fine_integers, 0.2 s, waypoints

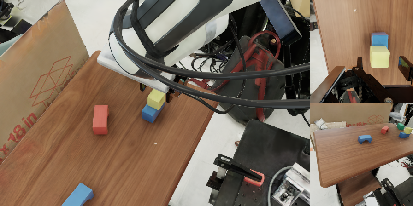R 535 -159 70, -1 -2 -100, 100 -4 -1, 61. Camera 299 291 707, 28 -53 -80, -88 -47 0
53459,-15860,6957,22570,21735,-357,6053

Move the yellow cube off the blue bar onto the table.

53469,-15603,5083,22552,21925,-44,6038
